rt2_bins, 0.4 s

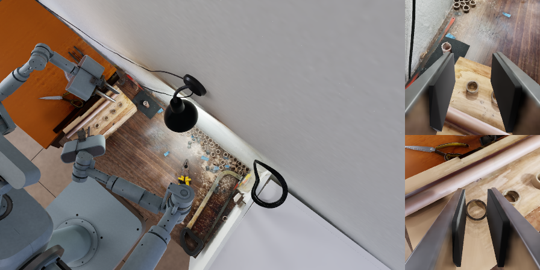R 314 172 123, 37 60 -71, 82 -57 -6, 19. L 497 174 167, 18 -70 -69, -94 -33 9, 32. Camera 395 -368 1382, 17 12 -98, 64 -77 2

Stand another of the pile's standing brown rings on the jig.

0 128 128 120 128 128 128 227 128 128 128 128 128 128 161
